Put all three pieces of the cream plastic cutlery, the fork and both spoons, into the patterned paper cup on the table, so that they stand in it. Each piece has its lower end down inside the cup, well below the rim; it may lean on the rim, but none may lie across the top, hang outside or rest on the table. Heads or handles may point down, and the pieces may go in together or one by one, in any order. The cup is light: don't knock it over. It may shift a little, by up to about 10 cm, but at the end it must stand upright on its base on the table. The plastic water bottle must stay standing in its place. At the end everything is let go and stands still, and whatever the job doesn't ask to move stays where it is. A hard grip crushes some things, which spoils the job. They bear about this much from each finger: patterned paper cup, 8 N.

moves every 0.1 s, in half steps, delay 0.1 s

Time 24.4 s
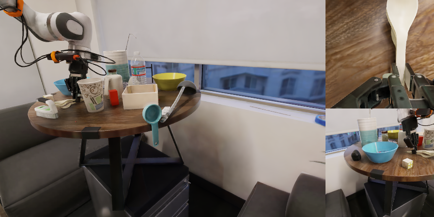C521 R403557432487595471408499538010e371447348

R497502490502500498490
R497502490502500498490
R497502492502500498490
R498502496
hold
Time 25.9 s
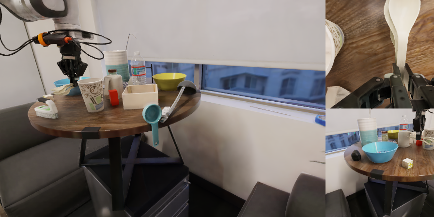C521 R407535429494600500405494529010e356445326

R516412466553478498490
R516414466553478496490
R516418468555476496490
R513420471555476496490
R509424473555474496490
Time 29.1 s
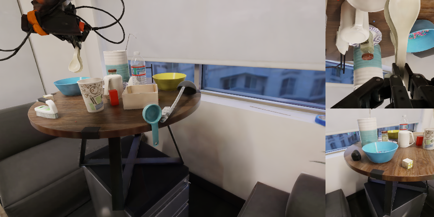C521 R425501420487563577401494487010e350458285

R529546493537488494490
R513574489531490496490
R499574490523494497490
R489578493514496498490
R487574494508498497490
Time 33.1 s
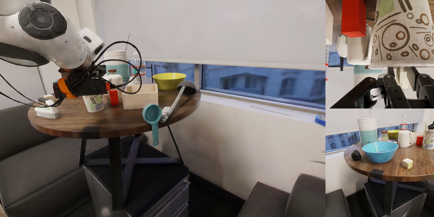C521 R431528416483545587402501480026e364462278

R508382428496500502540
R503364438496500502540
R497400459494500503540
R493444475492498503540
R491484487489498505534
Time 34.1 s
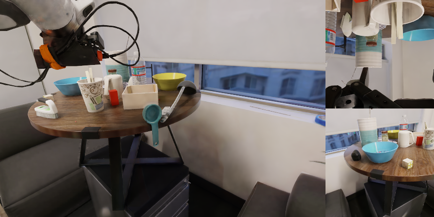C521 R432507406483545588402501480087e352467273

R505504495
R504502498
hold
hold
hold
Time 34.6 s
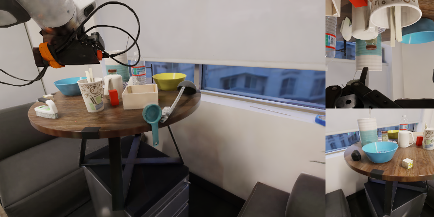C521 R433508406483547587402500480087e351465275

hold
hold
hold
hold
hold
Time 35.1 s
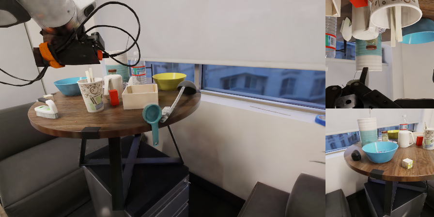C521 R433508406483547587402500480087e351465275

hold
hold
hold
hold
hold
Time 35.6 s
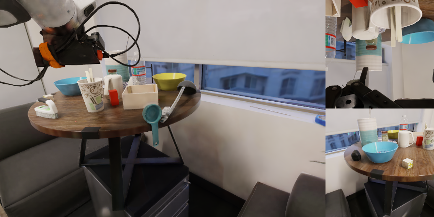C521 R433508406483547587402500480087e351465275

hold
hold
hold
hold
hold
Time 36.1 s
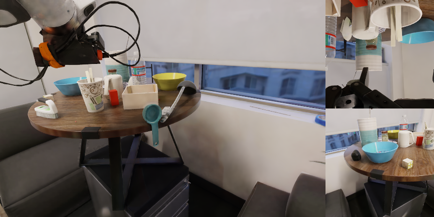C521 R433508406483547587402500480087e351465275

done
